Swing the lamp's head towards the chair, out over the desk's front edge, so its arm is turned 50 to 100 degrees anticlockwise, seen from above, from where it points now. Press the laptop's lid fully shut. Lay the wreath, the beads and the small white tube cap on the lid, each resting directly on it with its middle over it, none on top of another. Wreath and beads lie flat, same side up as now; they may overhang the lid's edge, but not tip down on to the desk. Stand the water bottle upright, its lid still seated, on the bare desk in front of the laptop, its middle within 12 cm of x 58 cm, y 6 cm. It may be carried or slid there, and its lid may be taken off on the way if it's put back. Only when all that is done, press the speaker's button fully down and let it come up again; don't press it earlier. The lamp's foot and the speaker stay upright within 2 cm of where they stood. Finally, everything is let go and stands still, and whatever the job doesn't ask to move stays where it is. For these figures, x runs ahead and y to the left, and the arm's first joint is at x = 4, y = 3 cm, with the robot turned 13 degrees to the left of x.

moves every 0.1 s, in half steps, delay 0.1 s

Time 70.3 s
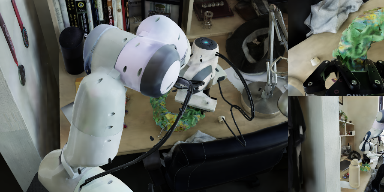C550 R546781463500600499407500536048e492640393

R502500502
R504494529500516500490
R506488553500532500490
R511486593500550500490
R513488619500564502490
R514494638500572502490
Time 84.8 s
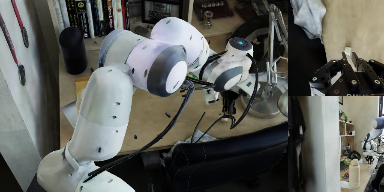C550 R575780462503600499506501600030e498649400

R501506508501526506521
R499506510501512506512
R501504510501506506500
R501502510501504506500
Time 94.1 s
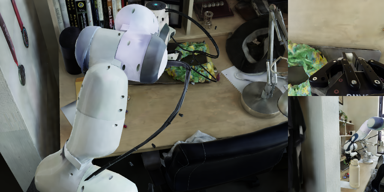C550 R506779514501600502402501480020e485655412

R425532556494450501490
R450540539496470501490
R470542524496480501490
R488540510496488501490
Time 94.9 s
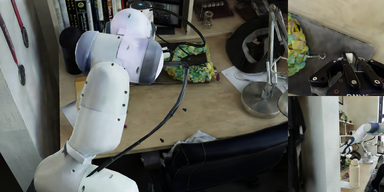C550 R496787522500600500408500462020e484663419

R496506499498494500490
R496506499498494500490
R496506499498494500490
R496506497498494500490
R496506497
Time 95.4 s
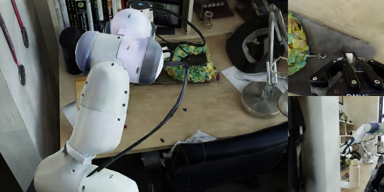C550 R496787522500600501408501461019e484663419

R496506497
R499506496
R499506496498500502525
R499506496498500502525
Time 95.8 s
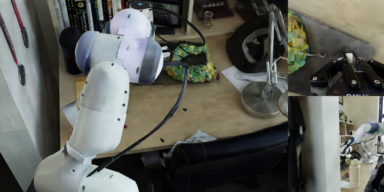C550 R496787522500600500409501459019e483664419

R499506496498500502525
R500500500500500500516
R502490502502500500507
R504490503
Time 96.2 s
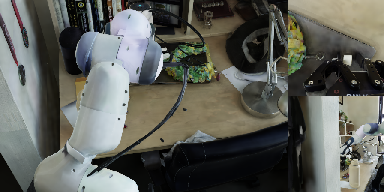C550 R495789522500600499409500459044e483664419

R504490503
R502492500
R498494500
R498494498
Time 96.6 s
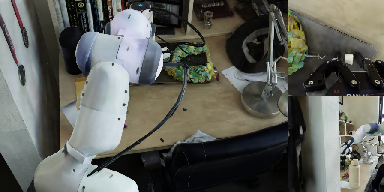C550 R496789522500600500409500459044e483664419

R498494498
R498494498
R497466495
R497438495
R477416474505478509504
R457404449508456515500
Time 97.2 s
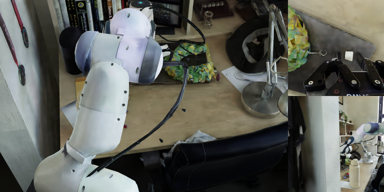C550 R496783524500600502410501457044e484661417

R431426417511436524513
R419450393512424528509
R414476382516418529516
R412494380520414529509
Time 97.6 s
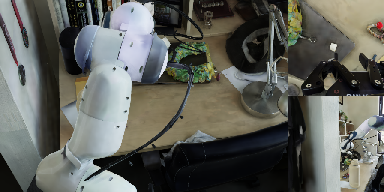C550 R485773514484599504432492428059e487651408

R412500382522414529516
R412498386524414528508
R415500391524416528514
R416500395524416528507
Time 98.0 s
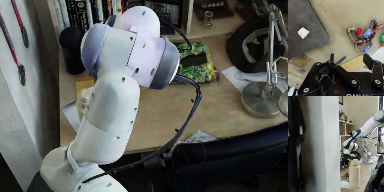C550 R471774498466594501472491404076e492646400

R434514415521434521506
R451528436518450517500
R473522466513472508500
R483514489509486505500
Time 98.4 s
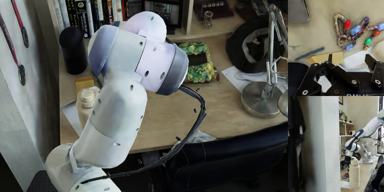C550 R462778485457590495503496400082e496644396

R491504505508496503500
R494498511508500503500
R496496512506500503500
R496496512506502503500
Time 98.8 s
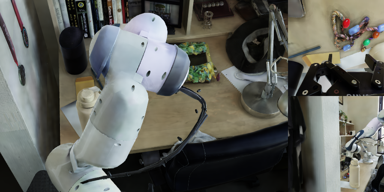C550 R462779485457590495506497400082e496645396

R497498508
R497500506
hold
hold
